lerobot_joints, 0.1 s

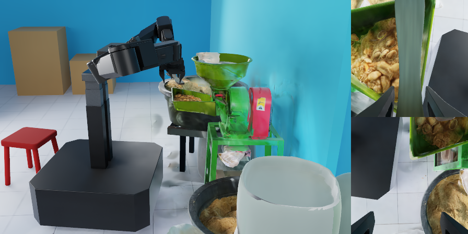R joints -119 59 106 -116 -109 42 70, 296 -173 769, -6 39 -92, 99 13 -1, 64. L joints -60 -123 63 140 100 5 -38, 277 105 722, 21 -60 -77, -95 -32 -1, 32. Camera 488 -1762 1181, -10 93 -34, 99 11 0
{"right_j1.pos": -119.3, "right_j2.pos": 59.1, "right_j3.pos": 106.5, "right_j4.pos": -115.8, "right_j5.pos": -109.3, "right_j6.pos": 42.4, "right_j7.pos": 69.6, "right_grip.pos": 64, "left_j1.pos": -60.1, "left_j2.pos": -122.5, "left_j3.pos": 63.0, "left_j4.pos": 139.6, "left_j5.pos": 100.0, "left_j6.pos": 5.3, "left_j7.pos": -37.8, "left_grip.pos": 32}

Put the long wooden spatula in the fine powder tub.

{"right_j1.pos": -119.4, "right_j2.pos": 58.8, "right_j3.pos": 106.5, "right_j4.pos": -115.4, "right_j5.pos": -109.5, "right_j6.pos": 42.2, "right_j7.pos": 69.8, "right_grip.pos": 65, "left_j1.pos": -61.5, "left_j2.pos": -130.2, "left_j3.pos": 65.1, "left_j4.pos": 138.4, "left_j5.pos": 101.8, "left_j6.pos": 8.0, "left_j7.pos": -35.3, "left_grip.pos": 0}
